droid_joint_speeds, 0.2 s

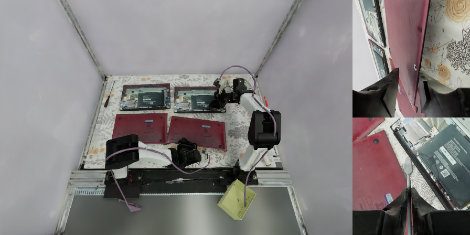R joints -1 103 72 -29 -52 -34, 394 -181 137, 32 79 -52, 81 -51 -27, 5. L joints -81 101 49 -2 -44 34, 185 -24 67, 75 -32 -58, -60 3 -80, 31. Camera -185 6 982, 50 2 -86, 0 -100 -2

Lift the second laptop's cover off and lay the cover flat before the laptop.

[0.26, 0.23, 0.23, -0.21, -0.16, -0.11, 1.00, 0.39, -0.33, -0.38, 0.51, 0.39, 0.50, 0.66]
